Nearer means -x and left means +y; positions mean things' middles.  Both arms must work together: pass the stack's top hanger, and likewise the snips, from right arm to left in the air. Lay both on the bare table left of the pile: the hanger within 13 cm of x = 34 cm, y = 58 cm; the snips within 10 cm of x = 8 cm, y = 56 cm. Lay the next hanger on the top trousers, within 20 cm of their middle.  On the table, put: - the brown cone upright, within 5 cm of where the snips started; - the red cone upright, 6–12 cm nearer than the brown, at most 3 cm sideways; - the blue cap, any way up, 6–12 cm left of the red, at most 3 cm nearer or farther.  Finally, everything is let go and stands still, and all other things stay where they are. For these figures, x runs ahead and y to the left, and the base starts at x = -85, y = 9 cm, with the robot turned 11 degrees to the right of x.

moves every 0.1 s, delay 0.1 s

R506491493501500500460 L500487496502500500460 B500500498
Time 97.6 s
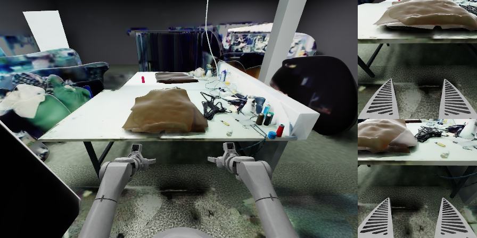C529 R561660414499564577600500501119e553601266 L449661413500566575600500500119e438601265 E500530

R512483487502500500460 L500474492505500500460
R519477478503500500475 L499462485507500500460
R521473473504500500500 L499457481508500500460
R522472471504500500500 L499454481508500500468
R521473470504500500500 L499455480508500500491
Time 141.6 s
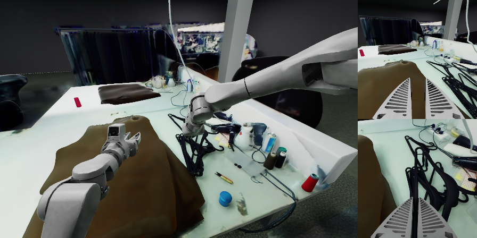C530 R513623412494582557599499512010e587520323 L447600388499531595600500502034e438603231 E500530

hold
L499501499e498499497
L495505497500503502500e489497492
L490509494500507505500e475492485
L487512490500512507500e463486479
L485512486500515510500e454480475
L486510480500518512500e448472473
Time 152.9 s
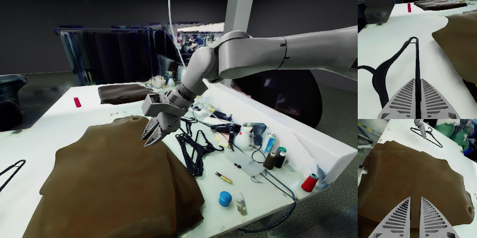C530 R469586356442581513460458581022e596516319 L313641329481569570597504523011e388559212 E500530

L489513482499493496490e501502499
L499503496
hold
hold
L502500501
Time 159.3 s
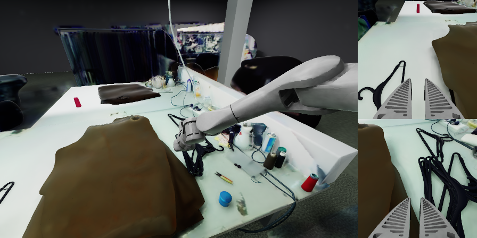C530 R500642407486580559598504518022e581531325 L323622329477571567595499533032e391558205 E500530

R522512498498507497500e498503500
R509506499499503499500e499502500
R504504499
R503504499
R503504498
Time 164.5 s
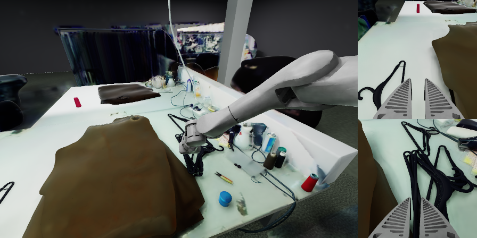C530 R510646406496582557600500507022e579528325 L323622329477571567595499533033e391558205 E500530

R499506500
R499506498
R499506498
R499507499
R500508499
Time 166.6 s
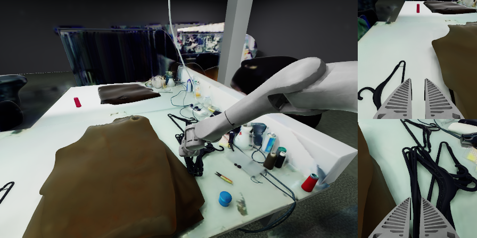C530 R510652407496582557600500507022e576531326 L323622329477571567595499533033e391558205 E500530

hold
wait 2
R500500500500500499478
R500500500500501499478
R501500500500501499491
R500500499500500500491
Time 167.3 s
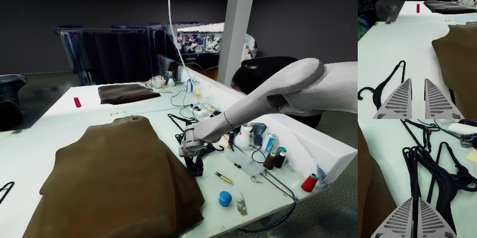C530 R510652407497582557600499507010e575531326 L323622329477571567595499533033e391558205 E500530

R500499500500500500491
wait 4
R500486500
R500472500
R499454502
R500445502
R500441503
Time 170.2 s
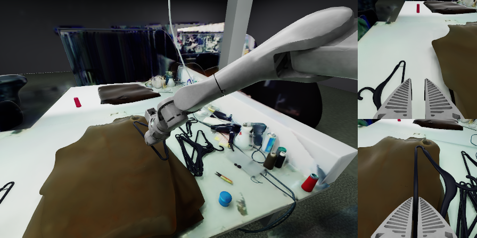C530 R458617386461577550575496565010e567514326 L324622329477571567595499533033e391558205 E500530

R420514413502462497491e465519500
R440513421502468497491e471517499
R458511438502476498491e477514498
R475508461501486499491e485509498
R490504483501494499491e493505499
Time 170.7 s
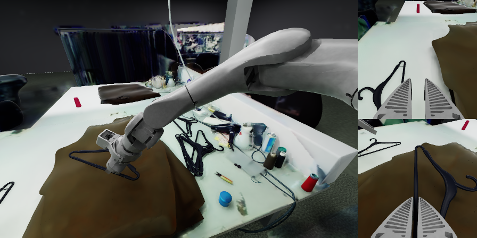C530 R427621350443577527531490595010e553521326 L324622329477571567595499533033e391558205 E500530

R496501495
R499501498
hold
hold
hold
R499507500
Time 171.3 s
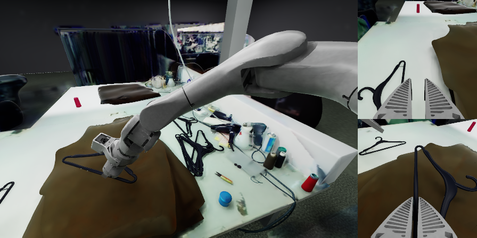C530 R425622348442578525527489596010e552522326 L324622329477571567595499533033e391558205 E500530

R499513500
R500516499
R500510499
R500510500
R500513501
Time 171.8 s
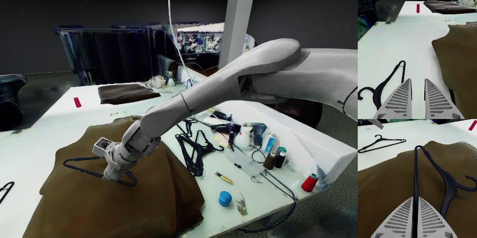C530 R425626348442578525527489596010e551525326 L324622329477571567595499533033e391558205 E500530

R500517499
R499511498
R499511498
R500513500
R500512500
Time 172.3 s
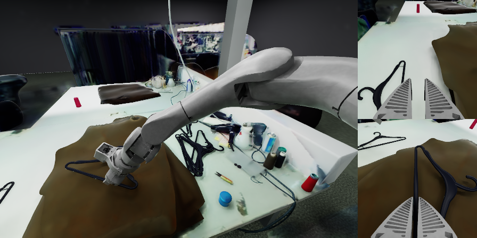C530 R425632348442578526527489596010e550529326 L324622329477571567595499533033e391558205 E500530

R499508499
R499505499
R500504499499500500519
R500502499499500500519
R501502499500500500517
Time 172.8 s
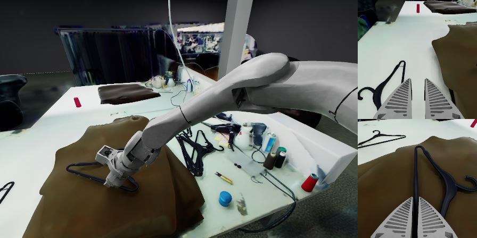C530 R425635348442578525527489596011e550531325 L324622329477571567595499533033e391558205 E500530

R501502499
hold
hold
hold
R507483501
R515465503
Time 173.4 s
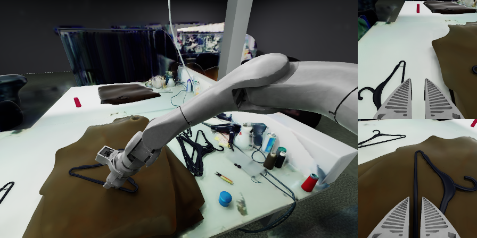C530 R426634347442578525527489596027e551530325 L324622329477571567595499533033e391558205 E500530

R528460509
R539467512
R543470512
R544471513
R544471513
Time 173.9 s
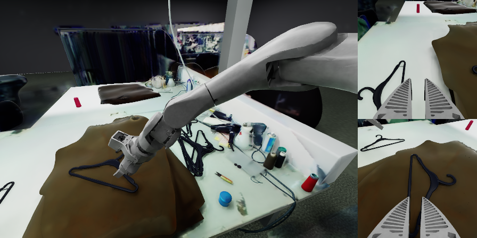C530 R440619350442578525527490596027e566517326 L324622329477571567595499533033e391558205 E500530

R543470513
R543470513501501500508
R543470513501501500508
R527480509501500500505
R510490506
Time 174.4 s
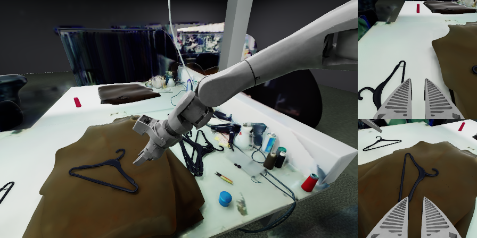C530 R459608354442578525527490596033e584507322 L324622329477571567595499533033e391558205 E500530

R502498501
hold
R502499500
R502499501
hold
hold
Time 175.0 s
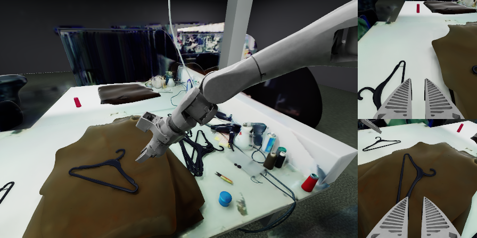C530 R461606355442577525527489596033e587506321 L324622329477571567595499533033e391558205 E500530

hold
R518509513499503498500e507503498
R569534543496510493500e526511491
R638566565491518486500e547521481
R603548543493514490500e534516485
R630557527490517488500e537519479
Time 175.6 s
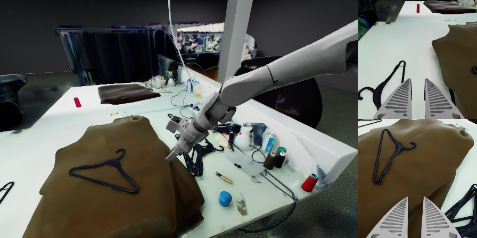C530 R494621372456586527539491592033e598510317 L324622329477571567595499533033e391558205 E500530

R679578506483521484500e546525468
R635559498487517488500e534520476
R605542481488515492500e525516478
R588535475489512493500e520513481
R559524481493508495500e513509487
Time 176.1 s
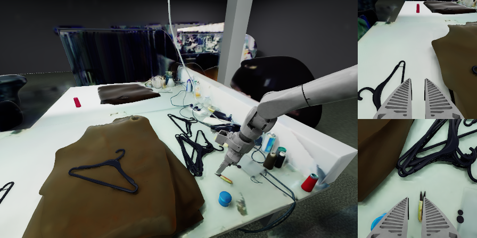C530 R557648372481597516561499580033e613518307 L323622329477571567595499533033e391558205 E500530

R510505495
R499502499
hold
hold
hold
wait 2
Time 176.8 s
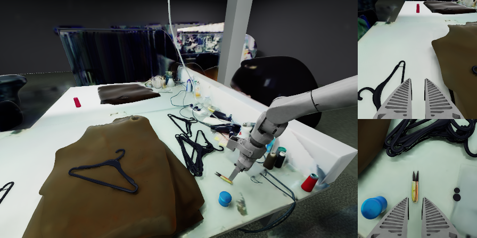C530 R566652369484598513564500577033e616520304 L323622329477571567595499533033e391558205 E500530

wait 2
R499503500
R499506500
R499507500500501500500
R499506501
R498506500
R498505500500501500500
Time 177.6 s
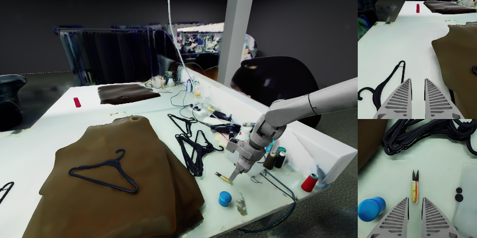C530 R566655369484598513564500577033e615522304 L323622329477571567595499533033e391558205 E500530

R498505500
R498505500
R498505500500502500500
R498504500
R498504499
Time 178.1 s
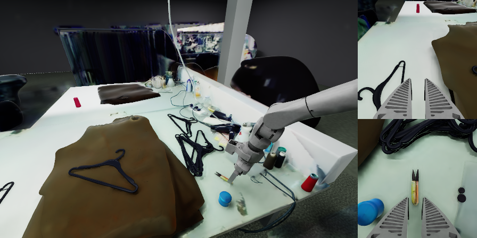C530 R565657369485598514566500576033e615523305 L323622329477571567595499533033e391558205 E500530

R498504500
R498505500
R498505500
R498504500500501501500
R498503501
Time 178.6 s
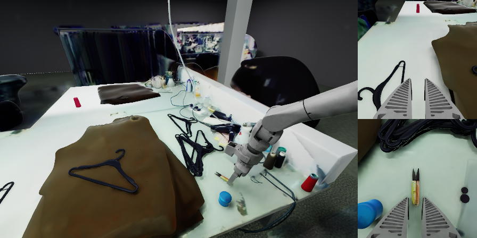C530 R565660369485598514566500575033e614525306 L323622329477571567595499533033e391558205 E500530

hold
hold
R498499500
R498499500
hold
hold
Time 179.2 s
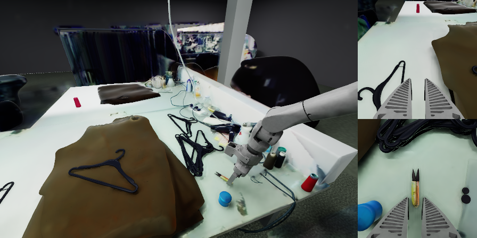C530 R565660369484598514566500575033e614525306 L323622329477571567595499533033e391558205 E500530

R500499500500501500467
R500499500500501500467
R500500499500500500485
R501500499500500499487
R501500500500500499487
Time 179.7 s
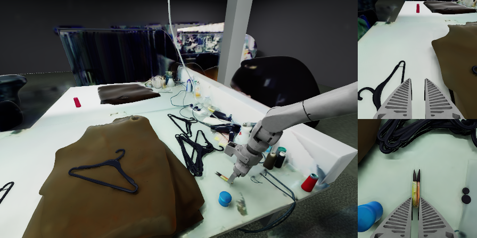C530 R564660369484598514567500574014e614525305 L323622329477571567595499533033e391558205 E500530

R500500500500500500487
R497486500
R495472501
R481462506
R468459510
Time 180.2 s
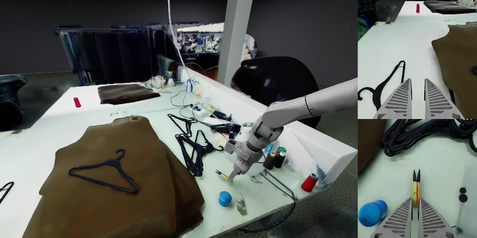C530 R562654369484598514567500574014e614522306 L323622329477571567595499533033e391558205 E500530

R461459511
R461461510
R467467509
R474472509
R487484506
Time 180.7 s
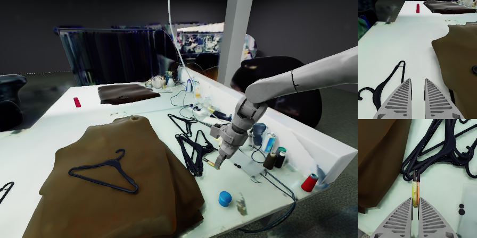C530 R544636372484598514567501574014e607514311 L323622329477571567595499533033e391558205 E500530

R496494504
R501499501
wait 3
R498498505501499500490e498499501
R491495516504496500490e494499504
R480490532508492501490e490499507
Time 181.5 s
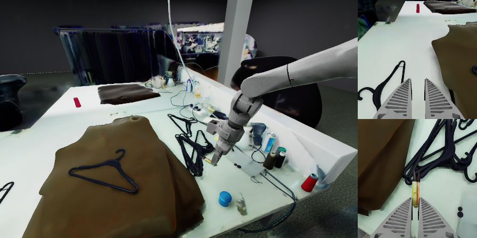C530 R542633375484598515566499575014e604512313 L323622329477571567595499533033e391558205 E500530

R465484545512488503490e485499510
R453480550514484504490e481499512
R441475552515480504490e476499514
R429470548516476503490e471500515
R419467539517472502490e468501515
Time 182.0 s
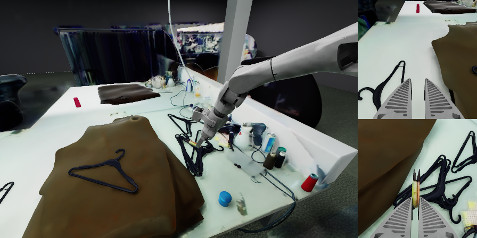C530 R521622398473591531545483588014e595511318 L323622329477571567595499533033e391558205 E500530

R413467526516468502490e467502514
R411469512514466500490e465503513
R413473499513465497490e463504512
R419479486512465495490e463505510
R428486477511467493490e465505507
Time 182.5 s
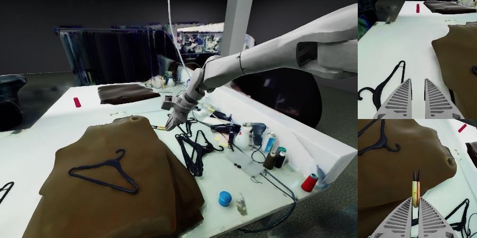C530 R480605407455583533492459591014e578512324 L323622329477571567595499533033e391558205 E500530

R439492473510469492490e467506505
R451498471508472491490e469506504
R464502473507476491490e473505502
R473503478506480492490e478505501
R482504483504485493490e483505500
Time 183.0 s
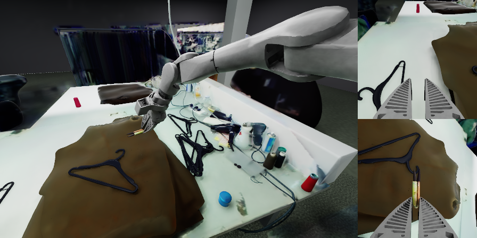C530 R455601396453585524446450568014e564513326 L324622329477571567595499533033e391558205 E500530

R490504489502491496490e489503500
R495503494501496498490e496502500
R500503498
R501502499
R501502499
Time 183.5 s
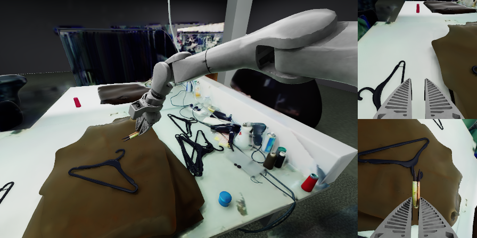C530 R451601393454586522437451560014e560514326 L324622329477571567595499533033e391558205 E500530

R501502499
R501502500
R501502500
hold
hold
L505499507501502501500e500502502
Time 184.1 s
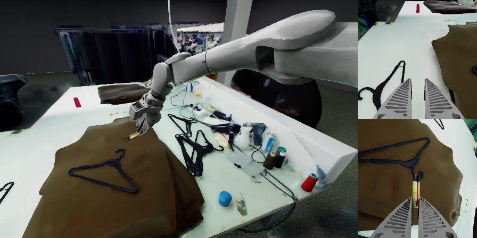C530 R452602393455586522436451560014e560515326 L324622329477571567595499533033e391559205 E500530

L519495526503508504500e500505505
L542487551506517509500e500509509
L569477570510525512500e500513512
L597470580513532514500e501516514
L622464578515537515500e502517517
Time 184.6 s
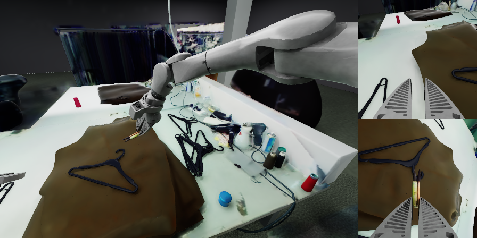C530 R452602393455586522436451560014e560515326 L345618350489563577599510507033e391562209 E500530

L642458566516540515500e502518518
L652456547517541514500e503517518
L649458527517539513500e504516517
L631463509515534511500e504514515
L602469498512526508500e503511512
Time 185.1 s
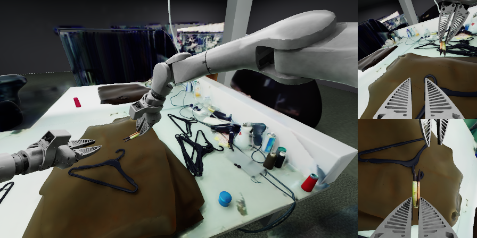C530 R452602393455586522436451560014e560515326 L416602374532545584578538450033e392570216 E500530

L562479496508516505500e502506507
L525489498504506503500e501503503
L506496500
hold
hold
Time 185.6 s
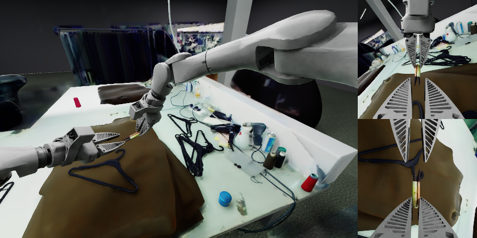C530 R452602393455586522436451560014e560515326 L438596373545540580564548440033e393573220 E500530

hold
L504504509
L509508518
L508509522
L505506520
L503504516
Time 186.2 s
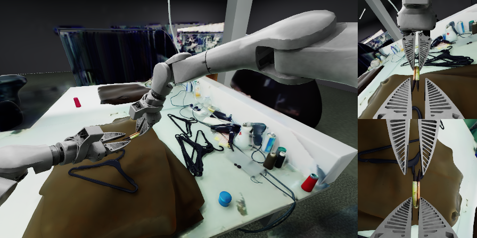C530 R452602393455586522436451560014e560515326 L442599379546540580564548440033e392574225 E500530

L500502509
L500503508
L501504508
L501503508
L500503507
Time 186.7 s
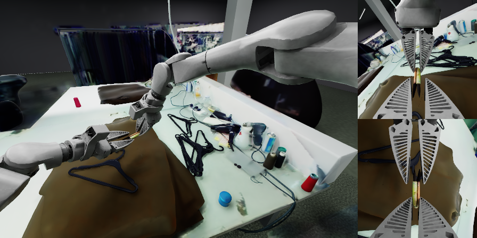C530 R452602393455586522436451560014e560515326 L444600383546539580564548440033e392575230 E500530

L500503506
L499503506
L499503505
L499502505
L499502504
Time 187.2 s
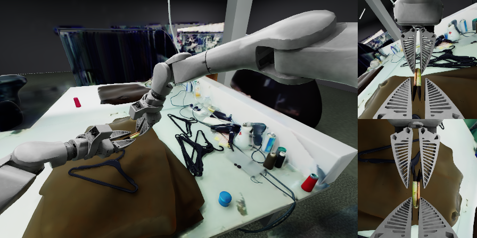C530 R452602393455586522436451560014e560515326 L445602385545539580564548440033e392576232 E500530

L498501503500500500467
L498501502500500500467
L499501501500500500482
L499501500500500500483
L499501500500500500483
L499500500
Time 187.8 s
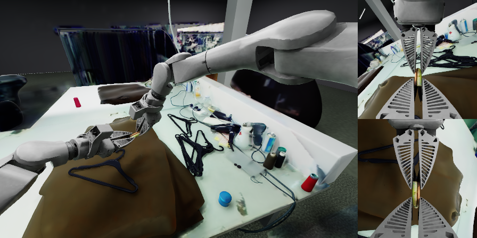C530 R452602393455586522436451560014e560515326 L445602386546539580564548440018e392576233 E500530

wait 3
R500500499500500500521
R500500499500500500521
R499500500500500500519
hold
hold
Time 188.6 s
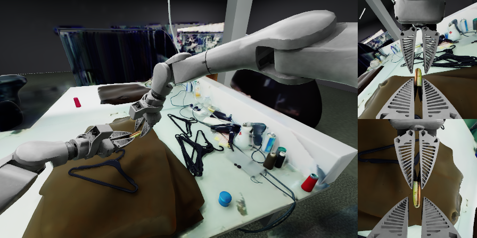C530 R452602393455586522436451560033e560515326 L445602386545539580564548440018e392576233 E500530

hold
hold
R509487497500500500526
R517473496500500500526
R524464502500501500516
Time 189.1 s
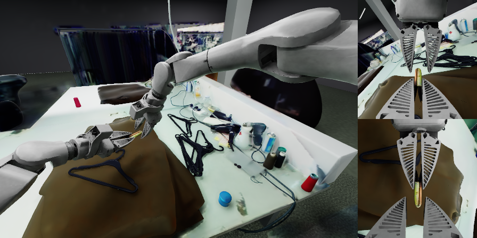C530 R453602392455587521436452560044e561514326 L445602386545539580564548440018e392576233 E500530

R527464506
R517477505
R506489503
R500496500
R499497499
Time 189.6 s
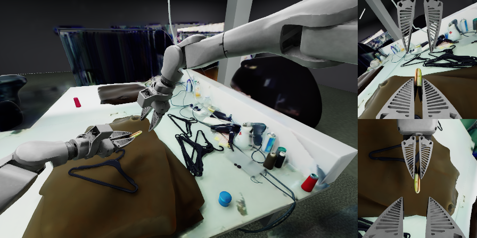C530 R462590393455587522436452560058e569506325 L445602386545539580564548440018e392576233 E500530

R499497499
R500498500
hold
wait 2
L499500500500499499490e501501498
L495499500501496495490e504503493
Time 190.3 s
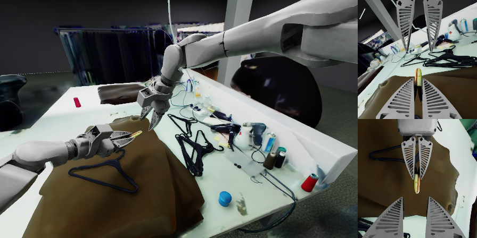C530 R461590393455587522436452560058e569506325 L445602386545539580564548440018e392576232 E500530

L487498500502492490490e508506484
L478499497503487486490e512509474
L464502494503482482490e517509466
L449507488502477480490e521508459
L430514479501472479490e524505453
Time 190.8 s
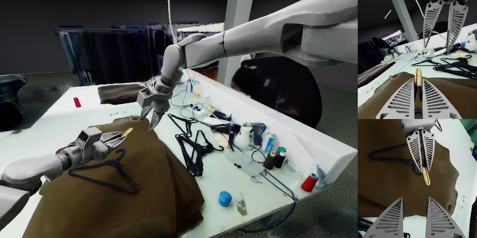C530 R461590393455587522436452560058e569506325 L435600386537528589581537455018e396579224 E500530

L412524466500467478490e528500447
L395535448498462479490e531495444
L384545427495459481490e534488443
L380552405494457483490e536482444
L383555383492456485490e536476447
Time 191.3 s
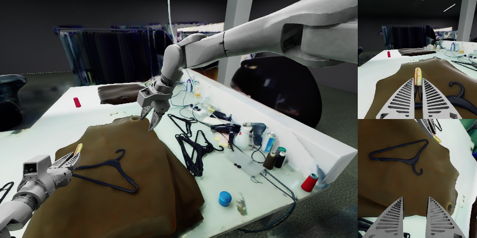C530 R461590393455587522436452560058e569506325 L388611367487522597599503513018e410578199 E500530

L433535422494473492490e523484468
L441532413493474494490e523482471
L427534381492466492490e528475467
L449526410494476495490e520480476
L462521410494478496490e519480479
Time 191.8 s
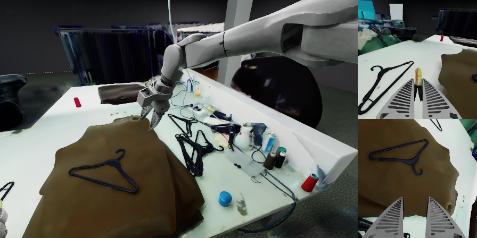C530 R461590393455587522436452560058e569506325 L342632312438540567570492571018e425567180 E500530

L458520389492473496490e522476478
L460517379491472497490e524474478
L476510407493479498490e518480484
L487504442496487499490e511487491
L496501476499495500490e505494496
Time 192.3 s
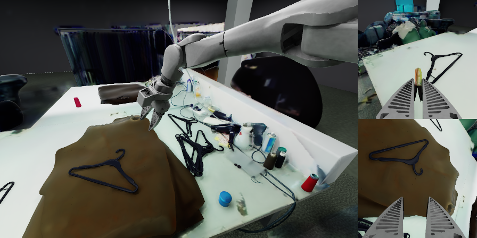C530 R461590393455587522436452560058e569506325 L327639268421550535540498592018e433557171 E500530

L499499494
hold
hold
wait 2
L500510499
L500520499
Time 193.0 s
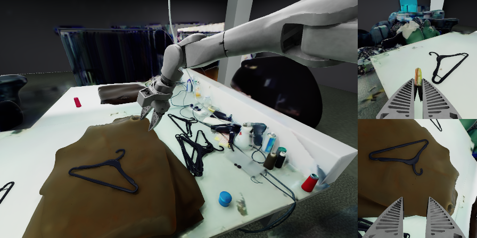C530 R461590393455587522436452560058e569506325 L326640262419550531536499593018e434556171 E500530

L499523500
L498522501
L499522501
L499522502
L499520502
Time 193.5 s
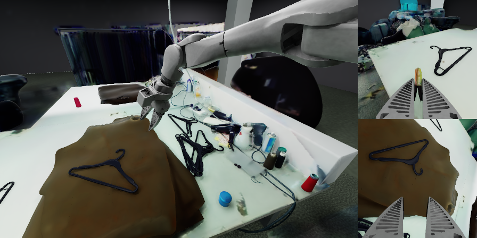C530 R461590393455587522436452560058e569506325 L326650261419550531535499593018e435562173 E500530

L498519502
L498512502
L499506502
L499501502500500500517
L500500502500500500517
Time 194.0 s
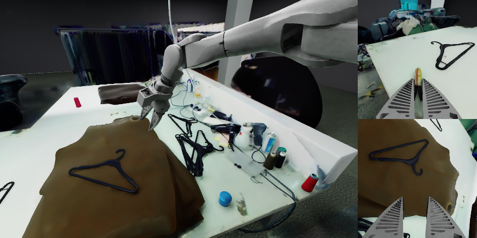C530 R461590393455587522436452560058e569506325 L326658261419550531535499594018e434566176 E500530

L500500502500500500515
hold
hold
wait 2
L504480497
L508459492
